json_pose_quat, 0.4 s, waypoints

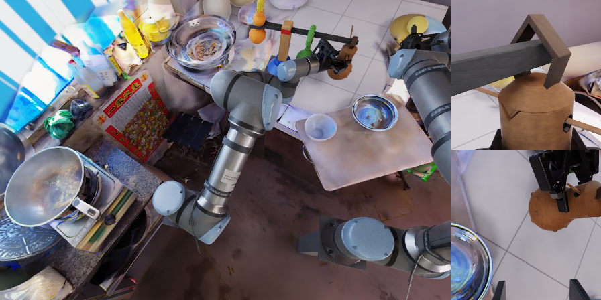R 620 -391 280, 42 29 -86, 86 17 48, 60. L 740 -254 186, 56 -79 -23, -82 -58 -2, 58. Camera -108 3 973, 38 19 -91, 21 -97 -11
{"right": {"position": [0.620, -0.391, 0.280], "rotation": [0.081, 0.591, 0.761, 0.254], "gripper": 0.060}, "left": {"position": [0.740, -0.254, 0.186], "rotation": [0.280, 0.693, -0.366, 0.555], "gripper": 0.058}}

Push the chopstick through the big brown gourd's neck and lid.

{"left": {"position": [0.744, -0.239, 0.189], "rotation": [0.279, 0.690, -0.367, 0.559], "gripper": 0.018}}
